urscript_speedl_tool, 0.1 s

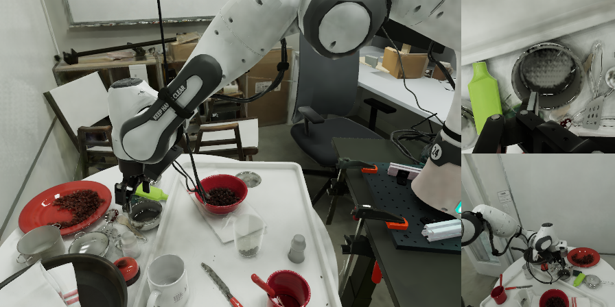R -256 539 620, -10 100 0, -31 -3 -95, 83. Camera 638, 0 52 85, 100 0 0

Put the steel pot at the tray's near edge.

speedl(in_tool([0.003, 0.005, -0.005, 0.00, 0.02, -0.02]), a=5)
rq_move(1)
